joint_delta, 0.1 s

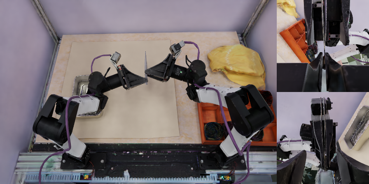R joints 27 97 46 62 -46 74, 316 11 257, 29 95 14, 40 1 -92, 57. L joints -22 91 34 70 49 -76, 290 33 239, 32 -94 14, -41 -1 91, 2. Camera -162 27 960, 48 3 -88, 1 -100 -3

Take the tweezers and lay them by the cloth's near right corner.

R500502502501504499501 L500503498500501501498
